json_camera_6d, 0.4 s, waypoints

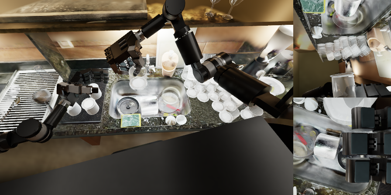R -65 -112 619, 44 50 75, 85 4 -53, 0, tips -114 -76 121, -84 -79 106, -55 -88 105, -34 -107 99. L -232 -53 623, 97 25 0, 9 -33 94, 114, tips -110 44 143, -161 175 130, -135 196 128, -107 212 121. Base. Head -14 57. Camera 767, 0 -54 -84
{"right": {"position": [-0.065, -0.112, 0.619], "rotation": [0.295, -0.866, 0.404, 0.849, 0.045, -0.526], "gripper": 0.000, "thumb": [-0.114, -0.076, 0.121], "index": [-0.084, -0.079, 0.106], "middle": [-0.055, -0.088, 0.105], "ring": [-0.034, -0.107, 0.099]}, "left": {"position": [-0.232, -0.053, 0.623], "rotation": [-0.235, 0.911, 0.338, 0.089, -0.327, 0.941], "gripper": 0.114, "thumb": [-0.110, 0.044, 0.143], "index": [-0.161, 0.175, 0.130], "middle": [-0.135, 0.196, 0.128], "ring": [-0.107, 0.212, 0.121]}, "base": [0.000, 0.000, 0.000], "head": [-0.249, 1.000]}

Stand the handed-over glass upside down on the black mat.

{"right": {"position": [-0.065, -0.112, 0.619], "rotation": [0.295, -0.866, 0.404, 0.850, 0.044, -0.525], "gripper": 0.000, "thumb": [-0.115, -0.075, 0.122], "index": [-0.085, -0.079, 0.106], "middle": [-0.055, -0.088, 0.105], "ring": [-0.034, -0.107, 0.098]}, "left": {"position": [-0.195, -0.053, 0.627], "rotation": [-0.011, 0.959, 0.283, 0.419, -0.253, 0.872], "gripper": 0.114, "thumb": [-0.110, 0.044, 0.143], "index": [-0.161, 0.174, 0.130], "middle": [-0.135, 0.196, 0.128], "ring": [-0.107, 0.212, 0.121]}, "base": [0.000, 0.000, 0.000], "head": [-0.247, 0.998]}
